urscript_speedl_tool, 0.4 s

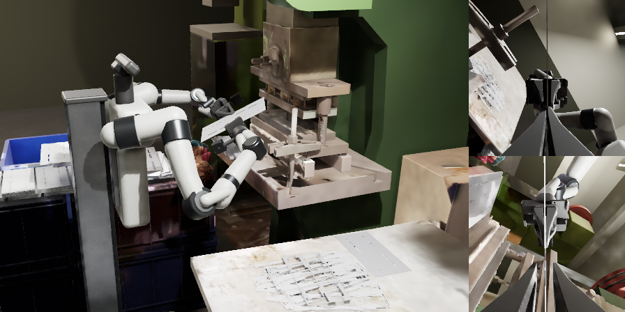R -5 575 1885, -27 3 96, -48 -87 -11, 14. L -8 561 2014, 49 -17 -85, -49 -87 -11, 1. Camera 915, 0 34 94, 100 0 0

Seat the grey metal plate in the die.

speedl(in_tool([-0.002, 0.001, 0.005, -0.01, 0.01, 0.01]), a=5) # right
rq_move(255) # right
speedl(in_tool([0.001, 0.000, 0.000, 0.00, 0.00, 0.00]), a=5) # left
rq_move(255) # left
